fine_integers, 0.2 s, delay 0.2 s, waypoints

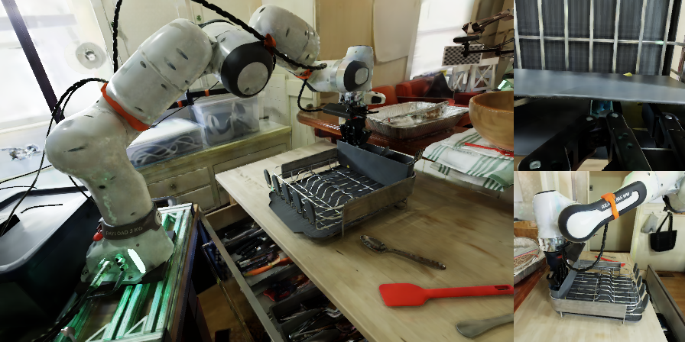R 698 299 128, -2 0 -100, -33 94 0, 24. Camera 293 -541 503, 4 90 -43, 99 -10 -12
69804,29870,12761,5186,-30730,10,2381

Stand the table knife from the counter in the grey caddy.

69768,29952,12839,5160,-30698,-74,2379
